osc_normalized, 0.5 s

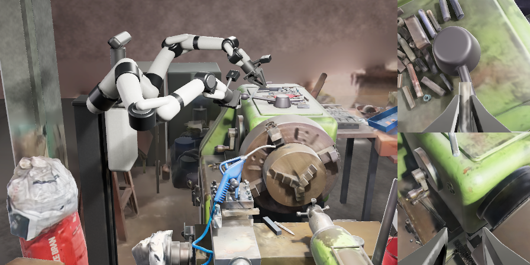R 454 7 90, 39 74 -55, 88 -47 0, 33. L 572 281 102, 66 -5 -75, -26 -95 -17, 11. Camera 494 -1751 610, -10 93 -34, 99 11 0

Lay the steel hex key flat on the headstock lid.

[-0.001, 0.000, 0.001, -0.003, 0.000, 0.000, 0.24, -0.011, 0.383, 0.027, -0.090, 0.017, 0.236, 1.00]
